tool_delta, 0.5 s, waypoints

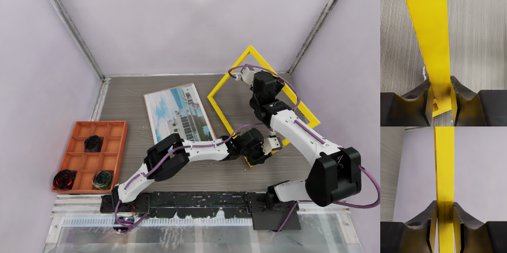R 336 570 529, 48 22 85, 30 -95 8, 20. L 297 800 291, 83 56 2, 10 -11 -99, 21. Camera 859, -2 87 50, 100 2 0

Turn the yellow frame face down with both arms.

R583522456475504472480 L531484472501545508488
